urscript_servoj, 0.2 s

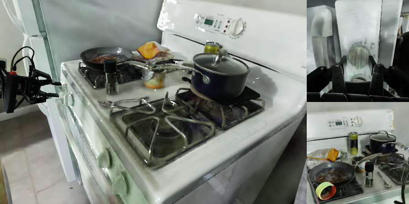R joints -46 -56 117 -136 -67 156 66, 353 414 -54, 93 -4 -36, 36 -5 93, 49. Camera 227 -363 342, 54 66 -53, 79 -61 5
servoj([-0.7987, -0.9789, 2.0401, -2.3688, -1.1706, 2.7206, 1.1519])
rq_move(114)

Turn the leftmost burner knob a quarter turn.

servoj([-0.7300, -0.9285, 2.0393, -2.4088, -1.1210, 2.6648, 1.1141])
rq_move(117)
